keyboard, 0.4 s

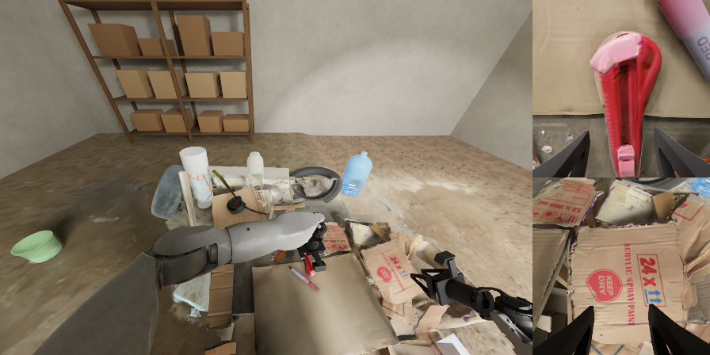R 525 610 275, -20 65 74, 97 0 26, 45. L 176 700 394, -1 100 1, -99 0 -15, 52. Base. Camera 727, 0 58 81, 100 0 0

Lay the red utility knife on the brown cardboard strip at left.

L> f9 s1 z2
